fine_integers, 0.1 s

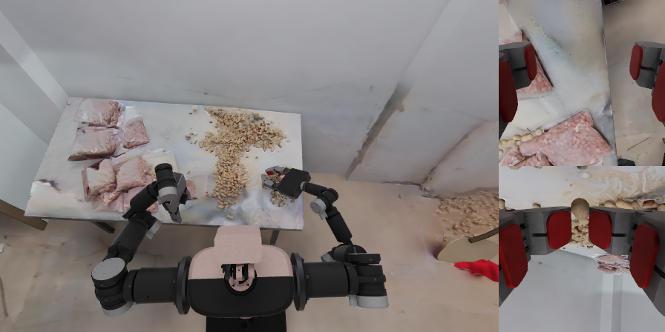R 581 -126 81, 56 63 -54, -77 63 -6, 14. L 381 296 116, 4 6 -100, -96 29 -2, 106. Camera -103 -20 1335, 51 -2 -86, -3 -100 0
58123,-12584,8116,-9619,19543,4513,1368,38060,29572,11558,-18285,24723,449,10600

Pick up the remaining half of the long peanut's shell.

59677,-18159,7052,-8137,19634,4564,1306,38064,29581,11556,-18284,24725,448,10575
